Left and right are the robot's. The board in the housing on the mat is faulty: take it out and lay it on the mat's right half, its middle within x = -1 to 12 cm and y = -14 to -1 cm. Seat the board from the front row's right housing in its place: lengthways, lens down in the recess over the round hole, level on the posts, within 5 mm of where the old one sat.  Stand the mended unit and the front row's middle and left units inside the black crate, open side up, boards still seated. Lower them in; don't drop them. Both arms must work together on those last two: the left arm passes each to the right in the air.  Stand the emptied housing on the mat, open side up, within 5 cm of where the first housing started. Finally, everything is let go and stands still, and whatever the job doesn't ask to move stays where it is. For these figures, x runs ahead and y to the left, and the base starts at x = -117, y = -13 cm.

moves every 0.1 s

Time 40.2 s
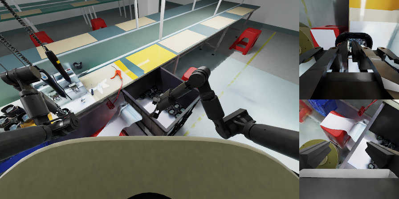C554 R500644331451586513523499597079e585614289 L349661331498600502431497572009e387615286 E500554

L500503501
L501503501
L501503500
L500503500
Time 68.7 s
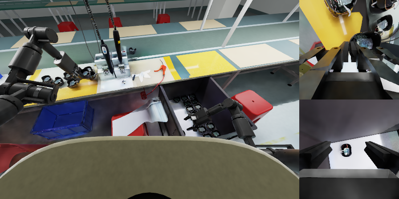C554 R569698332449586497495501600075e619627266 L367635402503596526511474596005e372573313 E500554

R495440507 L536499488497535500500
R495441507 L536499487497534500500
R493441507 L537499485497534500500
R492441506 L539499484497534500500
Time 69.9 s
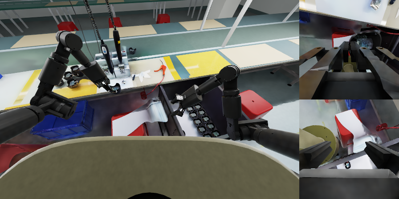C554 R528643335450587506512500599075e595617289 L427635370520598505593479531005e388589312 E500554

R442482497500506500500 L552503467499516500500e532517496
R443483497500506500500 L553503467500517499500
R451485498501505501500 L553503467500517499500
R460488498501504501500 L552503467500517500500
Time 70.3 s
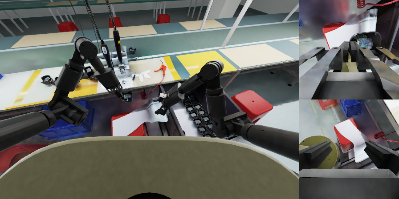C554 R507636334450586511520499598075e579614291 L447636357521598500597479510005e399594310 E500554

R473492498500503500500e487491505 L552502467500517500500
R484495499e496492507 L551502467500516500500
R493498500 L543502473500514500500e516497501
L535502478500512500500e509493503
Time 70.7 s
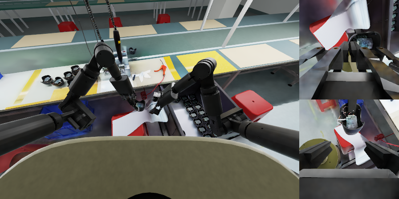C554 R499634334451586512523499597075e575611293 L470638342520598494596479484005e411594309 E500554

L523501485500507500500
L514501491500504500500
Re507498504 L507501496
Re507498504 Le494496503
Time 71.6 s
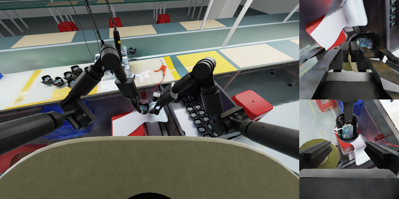C554 R499634334451586512523499597075e576610294 L475638338520598493595479478005e412592310 E500554

R494508501500501500500
R490515501
R486521500500502500500
R482519501
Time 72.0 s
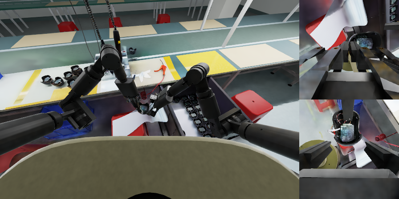C554 R494640335451586514525499597075e575612291 L476638338520598493595479478005e412592310 E500554

R481515503e498499500
R480510504e497495504
R480506505
R483505504
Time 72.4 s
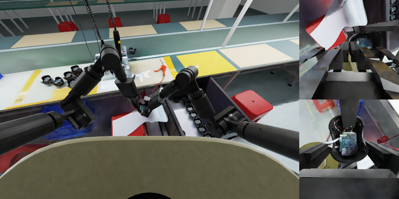C554 R486645336451586513525499597075e572611291 L476638338520598493595479478005e412592310 E500554

R488504503
R494502502500500500495e501496504
R498500501500500500495e504497505
R500499500500500500495
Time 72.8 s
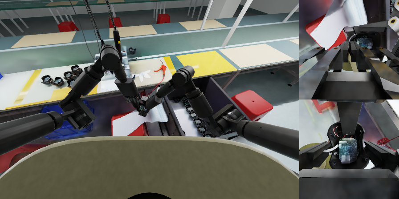C554 R483645337451586514525499597072e571610292 L475638338520598493595479478005e412592310 E500554

R500500500500500500495
R500501500500500500495
R500501500500500500495
R500500500500500500507
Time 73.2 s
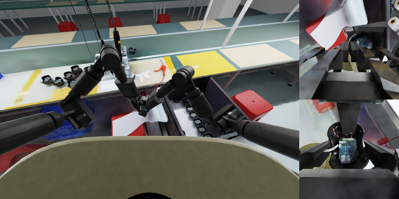C554 R483645337451586514525499597071e571610292 L475638338520598492595479478005e412592310 E500554

hold
hold
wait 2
L500500500500500500514
L500500500500500500512
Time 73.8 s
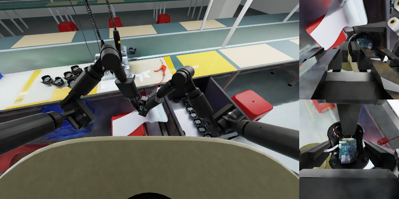C554 R483645337451586514525499597071e571610292 L475638338520598493595479478011e412592311 E500554

L500500500500500500509
hold
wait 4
L499495501
L498489501
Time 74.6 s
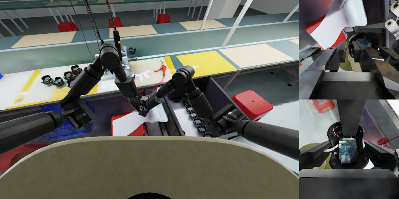C554 R483645337451586514525499597071e572610292 L475636339520598493595479478015e411591311 E500554

L490482505500498500500
L483477510500496500500e482481511
R506501502500501500500e511499505 L470487520500489500500e470487509
R511502504500502500500e516500506 L458499529501483500500
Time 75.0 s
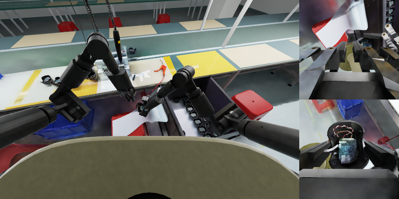C554 R485646337452586514526500597071e575610293 L466629346521598496597478490015e404586314 E500554

R525503510501505500500 L451504533501480500500
R535503514500507500500 L449504535500479500500
R548506519500509500500 L447504536500479501500
R555507522500510500500 L448504535500479501500
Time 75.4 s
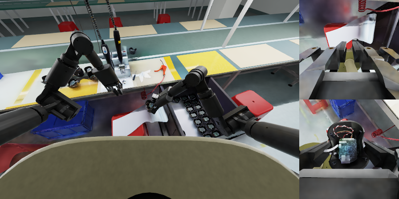C554 R501647344453586520537499593071e586613293 L444632360521598502596479521015e391587313 E500554

R559508523500511499500 L448504535500479500500
R560507523500511500500 L448504535501479500500
R561508523500511500500 L448503535501479501500
R560508523500511500500 L449503535500479500500
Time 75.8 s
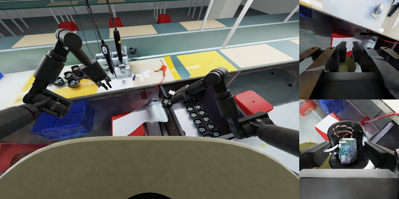C554 R527650354457586527552499586071e602616290 L422633376519598509584479550015e381584313 E500554

R559509522500511500500 L448503536500479500500
R560511523500512499500 L447504535500479501500e493486502
R553525517499511499500 L446503532501479500500e494487502
R547538513500509500500 L445504528501478500500
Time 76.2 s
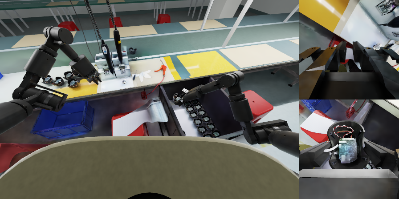C554 R550657362462586534565499576071e615618283 L399635390514598515563479574015e377578314 E500554

R531551504500505500500 L442506521500474500500
R516561496 L441505516500472500500
R507563493 L438506508500470501500
R503563492 L438507502500467501500
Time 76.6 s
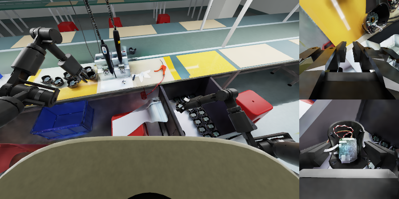C554 R558683362463586535567499574071e618625271 L373637396506598520524479595015e371574313 E500554

R502563491 L439509496500468500500
R502563490 L440509492500469500500
R502563491 L448507492500473501505
R501563491 L458505494500479501505
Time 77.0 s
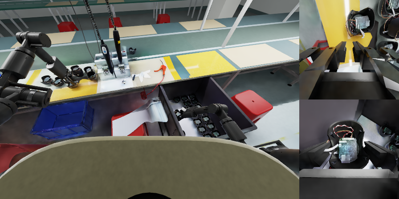C553 R559710358463586535567498574071e614630263 L349641394496598520480479596017e365574310 E500554

R501559492 L472504496500486500505
R501557493 L483503498500491500500
R500551496 L491501499500496500500
R499546498 L498500499
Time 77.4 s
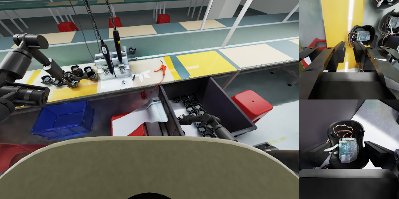C553 R560735355463587534566498575071e607631263 L343642393494598519469480593020e363573310 E500554

R499541500
R499538501
R498527501
R497516502
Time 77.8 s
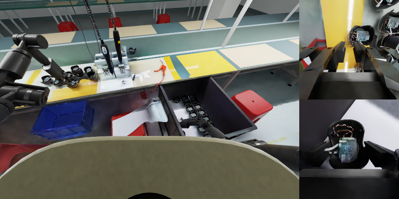C553 R560749354463587533566499575071e599630270 L343642393494598520469480593020e363573310 E500554

R499507501
hold
hold
hold
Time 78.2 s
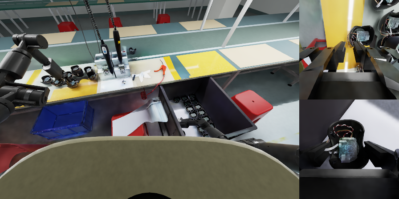C553 R560750355463586534567499574071e597629272 L343642393494598520469480593020e363573310 E500554

R500502500
R500503500
R499503501
R500503501
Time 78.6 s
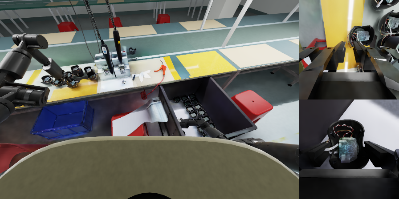C553 R560751355463586534567499575071e596628274 L343642393494598520469480593020e363573310 E500554

R500502500
R500503500
R500503501
R500500500
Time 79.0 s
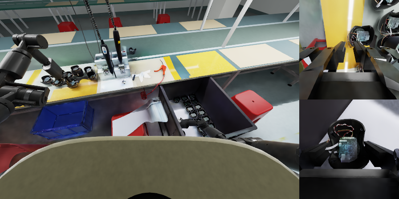C553 R559752355463586534567499574070e595627275 L343642393494598520469480593020e363573310 E500554

R500500500500500500506
hold
hold
R500500500500500500514
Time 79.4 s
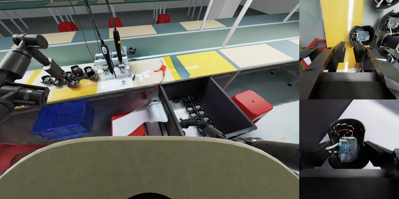C553 R559752355463586534567499575069e595627275 L343642393494598520469480593020e363573310 E500554

R500500500500500500508
R500501500500500500507
hold
hold
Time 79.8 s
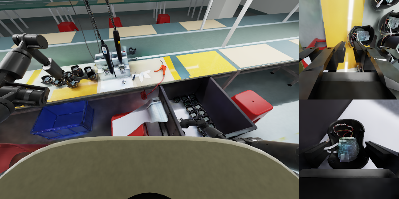C553 R559752355463586534567499574075e595627275 L343642393494598520469480593020e363573310 E500554

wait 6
L495506499
L490510499500501500500
L488511499
L489512499500501500500
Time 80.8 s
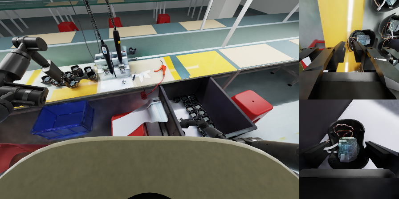C553 R559752355463586534567499574075e595627275 L339645393494598520471479593020e362573309 E500554

L494507499
hold
hold
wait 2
R501500499 L499504499500501500500
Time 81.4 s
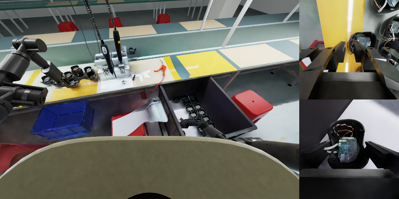C553 R559752355463586534567499574075e595627275 L338647392494598520471480594020e362573309 E500554

R501499499 L499508499
R501498499 L499511501500501500500
R501497498 L499513502
R503496497 L499511502501500500500
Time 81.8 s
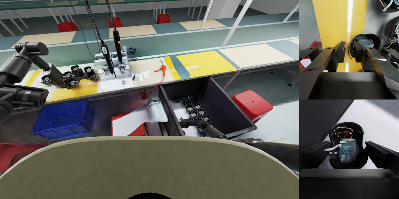C553 R559751355463586535567499574075e596628273 L337651393494598520472479594020e361574308 E500554

R503495497 L499510502
R503494496 L499507501501500501495
R504493496 L500501501501500501495
R505492495 L500501499500500500495
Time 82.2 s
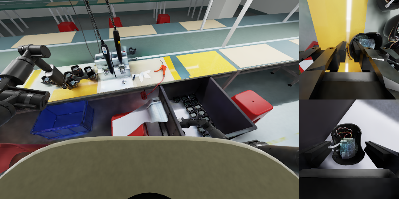C553 R561747354463586535567499574075e600630268 L337653393494597522473477594015e361577308 E500554

R506491494 L500501499499500500495
R505489495 L500500500500500500495
R505490494 L500500500500500500495
R504492495 L500499500500500500495
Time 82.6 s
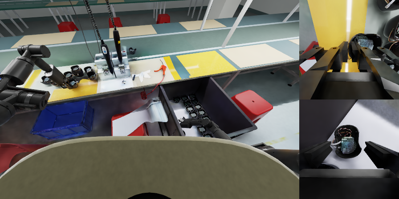C553 R563743353463586535567499574075e605632263 L337653393494597522473478594005e361576308 E500554

R504494496 L500500500500500500495
R502497497
R501500498
hold
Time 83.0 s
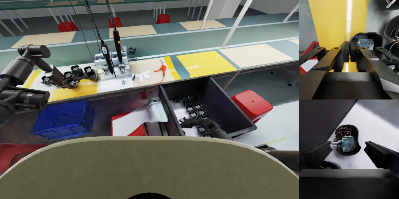C553 R563742352463586535567499574075e607632261 L337653393494598521473478594003e361576308 E500554

L500501500500500500507
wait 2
R499494501 L500494500
R499487502 L500487500
R498473503 L501476500
R497462505 L501465501
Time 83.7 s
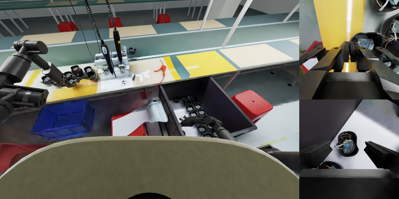C553 R562733353463586535568500574075e611631260 L337646393494598521473479594003e361574308 E500554

R497450507 L511467502500506500500
R496441509 L521472502500512500500
R497439509 L539484502500524500500
R495437509 L555493504500534500500
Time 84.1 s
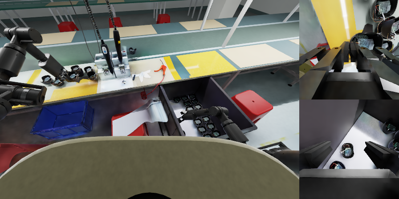C554 R560707356462586534567500574075e618629262 L349635394500597522500478597003e362571310 E500554

R496437510 L561498503499537499500
R496437510 L563498502499537499500
R496437510 L563498499499537500500
R496437511 L561499495500537500500
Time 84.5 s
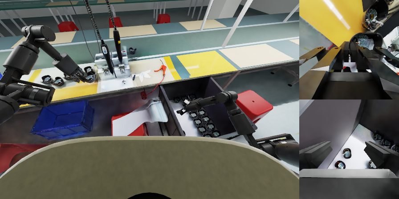C554 R558683360463586534567500574075e621625270 L373635394510598518549480585003e368572312 E500554

R491437508 L560500488500530499500
R486437505 L560501483499524500500
R473445495500494500500 L559503476499521500500
R461452487500489500500 L558502472500518499500
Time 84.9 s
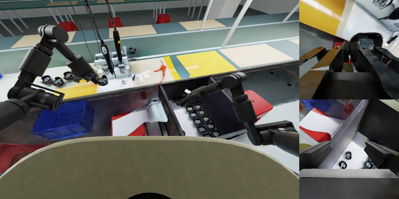C554 R550655361461587532563499577075e616617285 L402634386517598512580479556003e376579313 E500554

R452464479500487500500 L556503469500518500500e522529496
R447474473501486500500 L554504466500518500500e525527496
R444479470500486500500 L555504465500517500500
R445480471500486500500 L554504465500517500500
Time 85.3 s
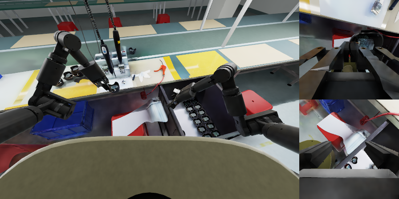C554 R527643349455586523545499589075e604612293 L425635371520598507592479533003e386589312 E500554

R445480471500486500500 L554504466500518500500
R445481470500487500500 L554504466499517500500
R453484474501489501500 L554503465499517499500
R461487479500490501500 L554503465500518499500
